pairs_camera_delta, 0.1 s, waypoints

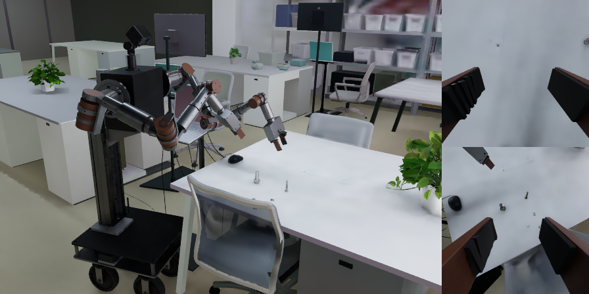R 82 -63 1790, 56 65 52, 44 30 -85, 49. L 328 -9 2102, 41 88 22, -47 41 -78, 72. Camera 875, 0 -94 -34

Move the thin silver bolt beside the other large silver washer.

R: position x=+0 y=+3 z=+2 rotation rx=+0.2 ry=+0.1 rz=+0.5 grip=-1 | L: position x=+9 y=+28 z=-90 rotation rx=-3.2 ry=+5.7 rz=-4.0
